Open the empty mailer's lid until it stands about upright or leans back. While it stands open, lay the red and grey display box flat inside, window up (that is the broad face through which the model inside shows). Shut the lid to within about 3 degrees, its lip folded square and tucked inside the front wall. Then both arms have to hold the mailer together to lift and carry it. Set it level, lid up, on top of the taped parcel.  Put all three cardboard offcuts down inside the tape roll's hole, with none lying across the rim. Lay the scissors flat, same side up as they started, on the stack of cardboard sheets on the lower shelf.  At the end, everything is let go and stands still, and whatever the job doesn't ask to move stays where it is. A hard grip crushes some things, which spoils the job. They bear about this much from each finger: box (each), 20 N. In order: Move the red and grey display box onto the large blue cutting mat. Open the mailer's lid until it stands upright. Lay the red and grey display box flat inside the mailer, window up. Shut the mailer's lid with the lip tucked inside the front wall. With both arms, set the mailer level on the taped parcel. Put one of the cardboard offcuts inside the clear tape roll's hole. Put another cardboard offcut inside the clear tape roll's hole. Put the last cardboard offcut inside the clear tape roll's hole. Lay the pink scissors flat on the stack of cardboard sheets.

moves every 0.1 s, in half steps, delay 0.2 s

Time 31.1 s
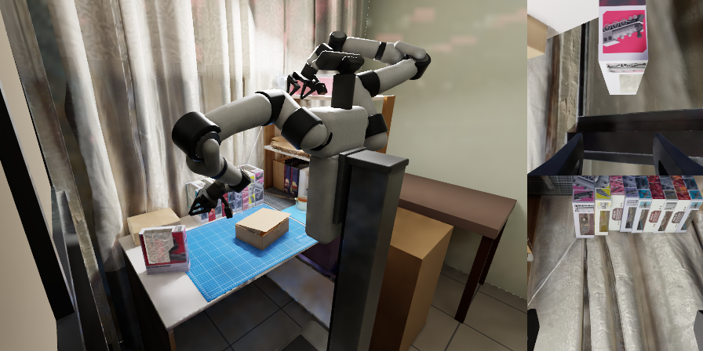C520 R530517531456584531428488432089e631485494 L433608454424564494508500400040e464525384

R485528511494506519500e509508487
R485526507497502516500e509508487
R484522501500500518500e509508487
R488528499497500516500e509510485
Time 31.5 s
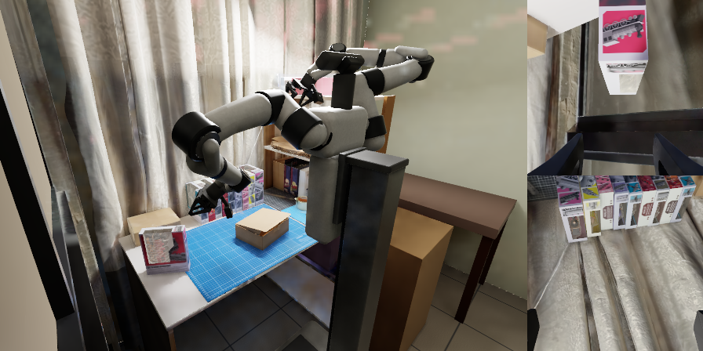C520 R528523533448580529428477435089e633486492 L433608454424564494508500400040e464525384

R486524495499498516500e509510487
R485520493501496516500e507508487
R489524489501496514500e507510487
R491520487501496512500e507510487
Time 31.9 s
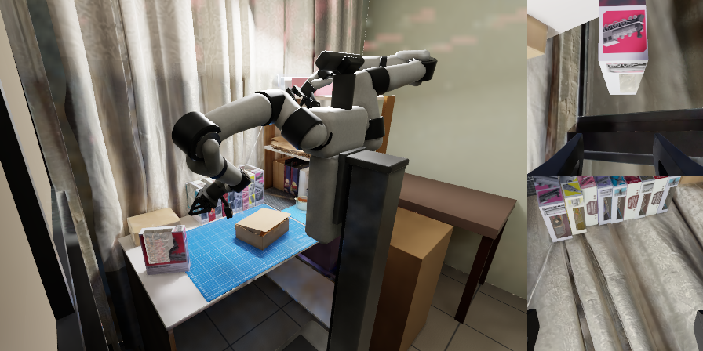C520 R526531532440575527431468435089e635488489 L433608454424564494508500400040e464525384

R489516487503496512500e505508489
R489512489503494512500e505506491
R493514489503494508500e503506494
R495510492503498506500e503506494
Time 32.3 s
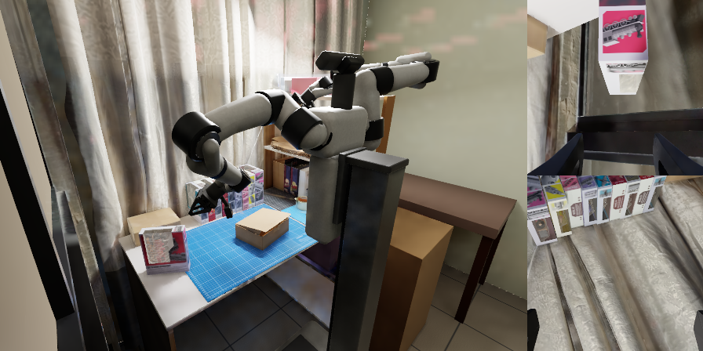C520 R524536529433570524436463432089e636490487 L433608454424564494508500400040e464525384

R493504493503498506500e503504494
R494498497501498506500e502502496
R496496500e500500498
R498494504
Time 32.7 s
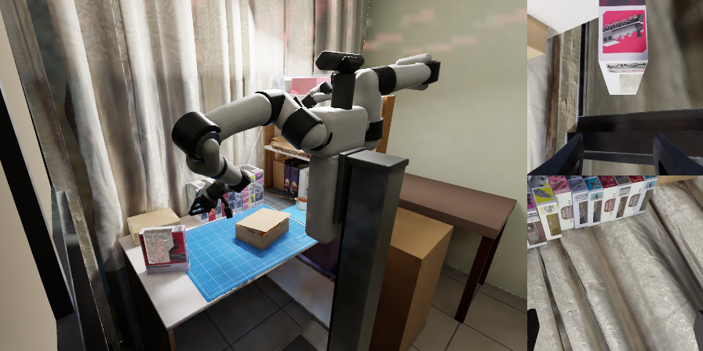C520 R524538527431569523439462431089e636491486 L433608454424564494508500400040e464525384

R499496506
R499496506
R499496506
R500498504
